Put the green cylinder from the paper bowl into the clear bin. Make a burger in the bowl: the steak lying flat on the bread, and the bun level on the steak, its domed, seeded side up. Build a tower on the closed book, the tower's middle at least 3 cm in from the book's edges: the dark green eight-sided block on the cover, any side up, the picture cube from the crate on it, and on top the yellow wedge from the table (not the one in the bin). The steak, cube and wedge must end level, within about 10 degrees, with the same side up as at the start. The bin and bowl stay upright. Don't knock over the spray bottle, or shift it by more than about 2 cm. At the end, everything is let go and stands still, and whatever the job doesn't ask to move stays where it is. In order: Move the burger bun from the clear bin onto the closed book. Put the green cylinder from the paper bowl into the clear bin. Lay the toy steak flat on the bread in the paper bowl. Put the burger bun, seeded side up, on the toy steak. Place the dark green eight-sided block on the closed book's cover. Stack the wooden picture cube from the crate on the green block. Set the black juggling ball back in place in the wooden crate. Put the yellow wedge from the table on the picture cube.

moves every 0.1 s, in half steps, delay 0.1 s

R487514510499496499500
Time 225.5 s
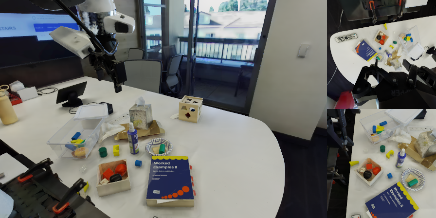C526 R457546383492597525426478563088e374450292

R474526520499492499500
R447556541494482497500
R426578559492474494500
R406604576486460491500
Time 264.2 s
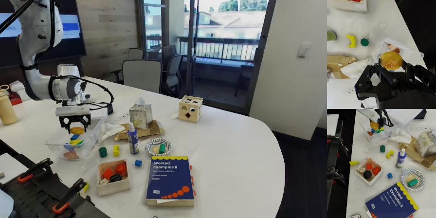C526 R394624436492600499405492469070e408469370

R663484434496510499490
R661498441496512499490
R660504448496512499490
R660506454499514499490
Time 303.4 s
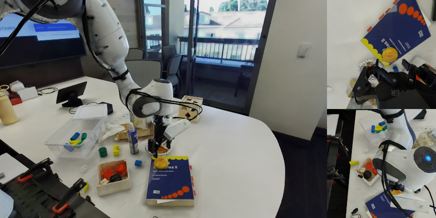C526 R497636408499600500432500426084e434484364

R487484482
R487486482
R490486484
R493488487
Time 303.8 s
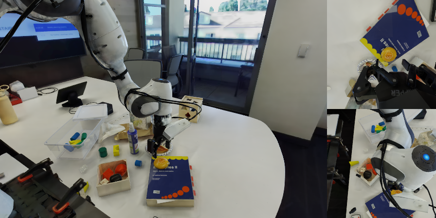C526 R496635407499600500433500426084e434483364

R497492492
R501498496
hold
R501504501
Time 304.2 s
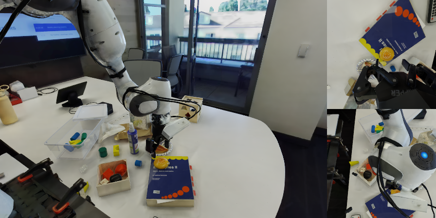C526 R495633406499600500434499425084e433481363

R503504503
R503504503
R503504503
R503504503
R503504503
R503504503
R503504503
R504524504500496500500
R506544506500492500500
R506564506500492500500
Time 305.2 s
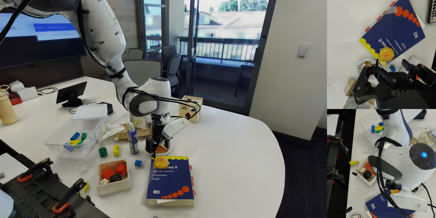C526 R495634406500600499435499424084e433483364

R506578509
R506576511
R507570513
R508558514
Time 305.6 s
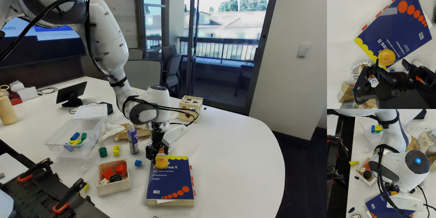C526 R494644405500600498436499423084e436489366

R510550513
R510534513
R510520513
R508510511
